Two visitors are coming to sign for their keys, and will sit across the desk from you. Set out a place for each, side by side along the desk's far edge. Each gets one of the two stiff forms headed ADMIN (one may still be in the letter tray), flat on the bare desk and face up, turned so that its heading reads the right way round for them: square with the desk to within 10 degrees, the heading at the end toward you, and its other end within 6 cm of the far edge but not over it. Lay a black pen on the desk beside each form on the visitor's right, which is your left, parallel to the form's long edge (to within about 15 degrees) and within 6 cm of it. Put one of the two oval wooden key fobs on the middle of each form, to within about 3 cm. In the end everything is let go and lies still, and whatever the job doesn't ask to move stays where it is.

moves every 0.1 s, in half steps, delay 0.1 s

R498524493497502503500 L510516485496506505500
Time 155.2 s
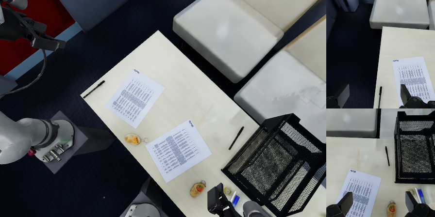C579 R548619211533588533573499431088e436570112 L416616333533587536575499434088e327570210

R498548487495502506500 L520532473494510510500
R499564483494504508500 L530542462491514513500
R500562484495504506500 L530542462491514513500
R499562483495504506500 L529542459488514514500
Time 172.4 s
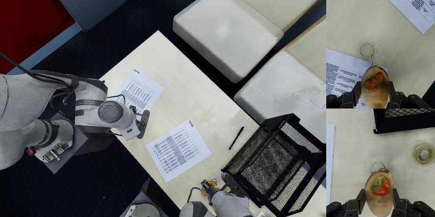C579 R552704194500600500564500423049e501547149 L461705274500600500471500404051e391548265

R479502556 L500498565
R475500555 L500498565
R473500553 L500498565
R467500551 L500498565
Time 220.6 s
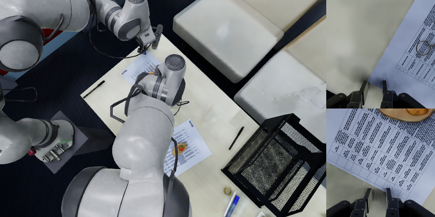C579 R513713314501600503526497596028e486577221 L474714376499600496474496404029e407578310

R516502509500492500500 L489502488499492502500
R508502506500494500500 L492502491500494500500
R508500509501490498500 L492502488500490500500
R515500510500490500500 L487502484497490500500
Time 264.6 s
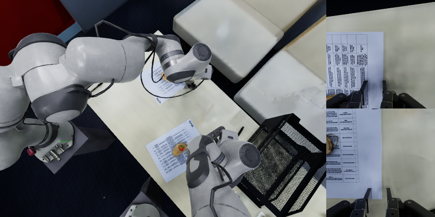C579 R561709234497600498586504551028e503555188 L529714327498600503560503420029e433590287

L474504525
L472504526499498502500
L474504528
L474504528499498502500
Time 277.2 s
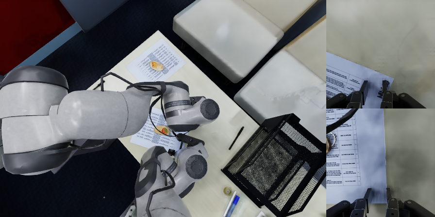C579 R520713230497600501594504465028e489549184 L531713271494600500600506506028e435582261

R480502504499506502500
R480502504499508502500
R478502507500508500500
R476502506500508500500
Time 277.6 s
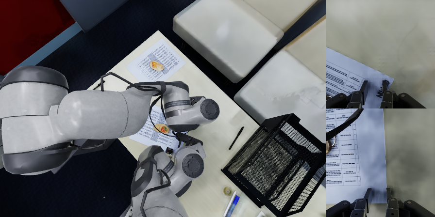C579 R517713231497600501591504459028e488549185 L531713271494600500600506506028e435582261

R478502507499510502500
R479502506499510502500
R482502506
R487502502
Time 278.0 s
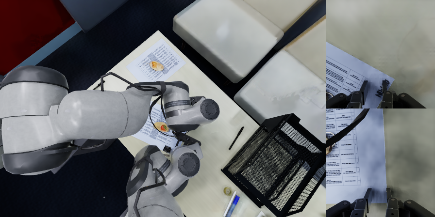C579 R515713232497600502589504454028e487549185 L531713271494600500600506506028e435582261

R492502501
R494502500
R494502500
R496502499
R496502499
R496502499
R496502499
R496502499 L500480497
L500458497
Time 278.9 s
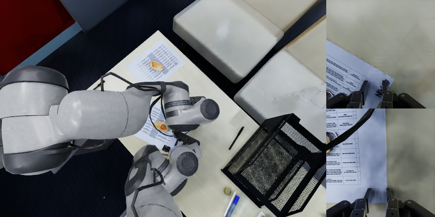C579 R514713232497600502588504454028e487549185 L531713271494600500600506505028e434581261

L479452503500492500500
L458464509500484500500
L440490512501478498500
L438498511501476496500
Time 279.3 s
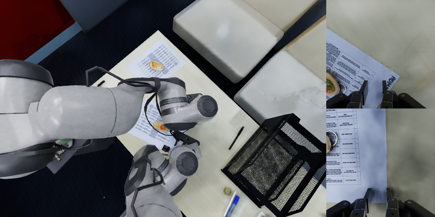C579 R514713232497600502589504454028e487549185 L524706272495600499599506516028e429574261

L435496508502476494500
L435494508502476494500
L434494504503478497500
L435496500503478497500
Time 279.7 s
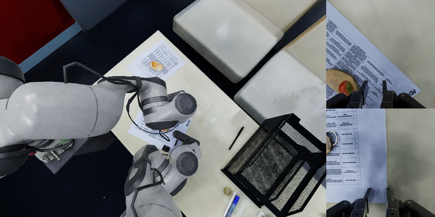C579 R514713232497600502589504454028e487549185 L511706274498600499594502533028e421566260

L437494494503476497500
L437494488500472497500
L438494484501472498500
L439496482501472498500
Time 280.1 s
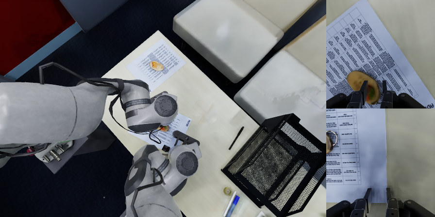C579 R514713232497600502589504454028e487549185 L498706272499600500586501551028e414559258

L441496476501474498500
L443496475501476498500
L443494475501476498500
L441494474503476500500
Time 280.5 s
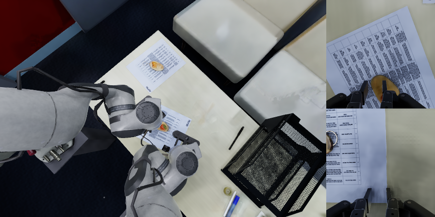C579 R514713232497600502589504454028e487549185 L486706266500600500574500567028e407555256

L440496475503474500500
L441496476501474498500
L443496475501476498500
L446494477501478498500
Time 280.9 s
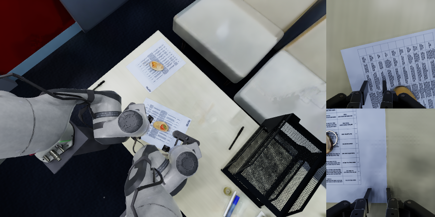C579 R514713232497600502589504454028e487549185 L473706261500600501560499580028e400551255

L468496486501486498500
L475496489501488498500
L474498491503486500500
L470496485501488498500
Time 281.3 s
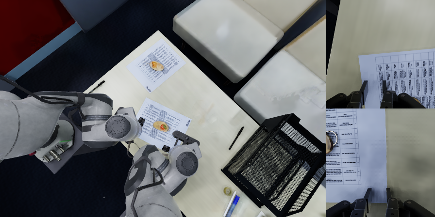C579 R514713232497600502589504454028e487549185 L466706258501600503551497586028e395549255

L478496489500490500500
L491498498500494500500
L497502497
L494508498
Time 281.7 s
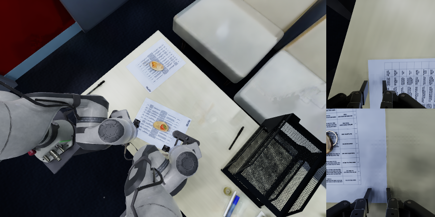C579 R514713232497600502589504454028e487549185 L463706257501600503547497588028e393548255

L491512498500498500500
L494512495
L495510493500498500500
L495508496
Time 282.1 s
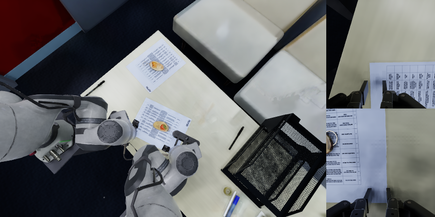C579 R514713232497600502589504454028e487549185 L462708256501600503546497589028e395549254

L497504497
hold
hold
hold
